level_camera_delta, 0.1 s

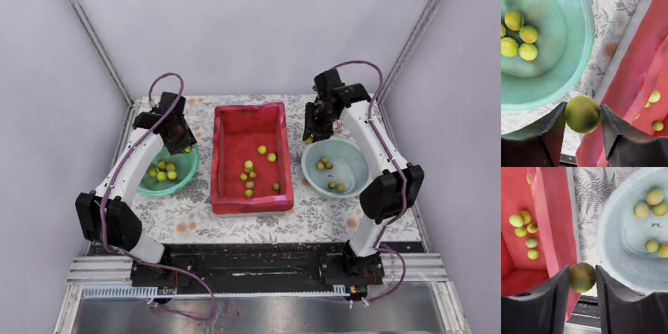R 186 721 533, -17 91 37, 98 20 -4, 29. L -219 743 513, -7 86 51, 89 -18 42, 36. Camera 956, -1 86 50, 100 1 0

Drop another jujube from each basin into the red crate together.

R460492493493499506487 L545474484506509492488
